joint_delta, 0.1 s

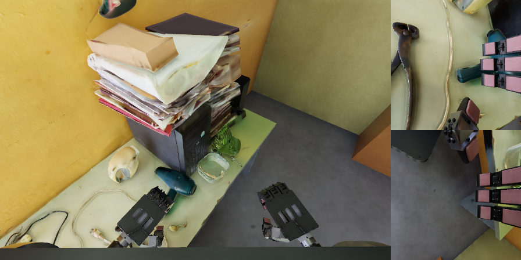R joints 90 -58 -139 -106 -84 31 92, 364 -289 110, 30 78 -55, 89 -44 -14, 48, tips -26 91 161, -30 138 166, -36 162 144, -32 181 117. L joints 105 92 97 88 69 32 133, 349 146 76, 1 -83 -56, -98 -12 17, 59, tips -24 -98 158, -22 -157 170, -29 -179 146, -27 -199 119. Torso joints 13. Base. Camera 110 -1 901, 67 0 -75, 0 -100 0

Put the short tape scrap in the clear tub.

R500500500500500500500499t499500500i500501500m500500500r500501500 L500500500500500500500499t500500500i500500500m500500500r501499501 B494508505
